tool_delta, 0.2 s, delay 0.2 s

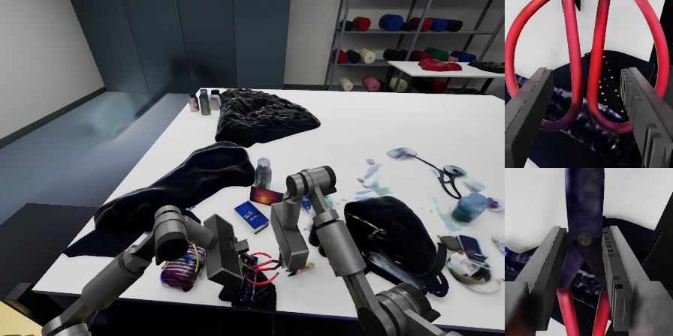R 92 626 353, 0 100 0, 22 0 -97, 18. L -2 606 330, 55 83 13, 23 0 -97, 33. Base. Camera 763, 0 61 79, 100 0 0

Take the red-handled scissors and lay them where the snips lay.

R500500500500500500482 L500499508500500500501
